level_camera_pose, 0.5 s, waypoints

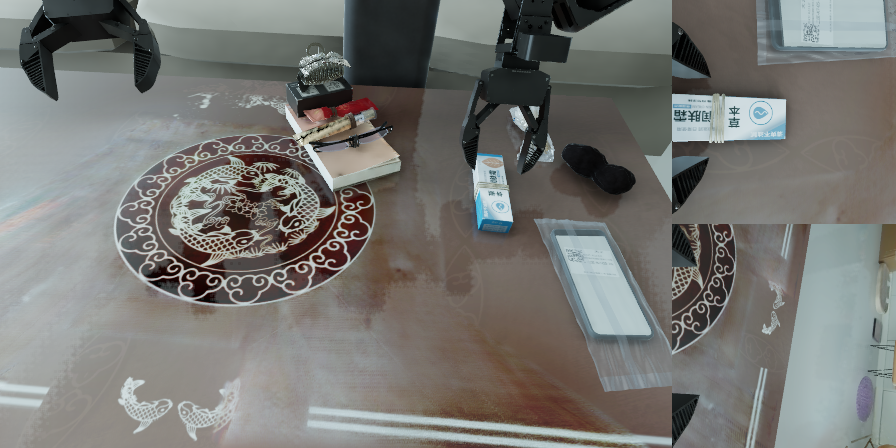R -277 302 453, 15 58 -80, -98 0 -18, 94. L 243 449 512, -6 88 -46, -99 0 13, 66. Camera 493, 0 75 66, 100 -1 0
R431576363515558420402500482094 L561612378494588454401500513066

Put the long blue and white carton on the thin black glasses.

L561617375494588454401500513066
